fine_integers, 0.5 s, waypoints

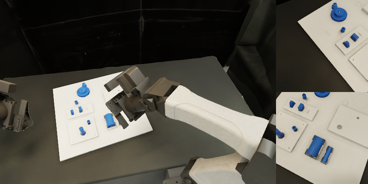R 230 -66 150, 50 36 -79, 58 -81 0, 74. L 284 311 146, 59 -31 -74, -47 -88 -1, 74. Camera -123 -30 716, 63 -12 -77, -18 -98 0
22998,-6614,14979,-26664,-8551,-9084,7400,28361,31135,14583,27035,-6877,10403,7400

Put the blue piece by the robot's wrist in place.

23635,-6083,15380,-26381,-8426,-9502,7400,28380,31130,14569,27025,-6884,10409,7400
